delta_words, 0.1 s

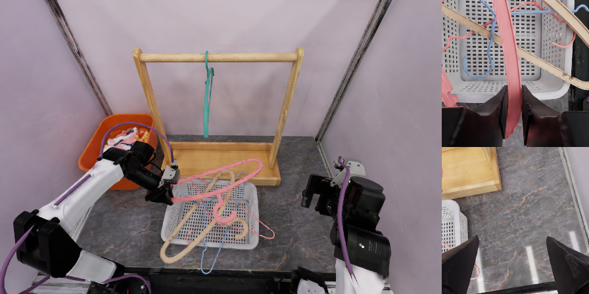R 288 551 313, 14 49 86, 98 7 -20, 85. L -187 655 359, 72 68 -13, -7 -11 -99, 15. Camera 849, -1 73 68, 100 2 0

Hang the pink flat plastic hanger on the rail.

R right 0 L right 1 up 9 away 5 tipaway 2 tipright 1 close 15
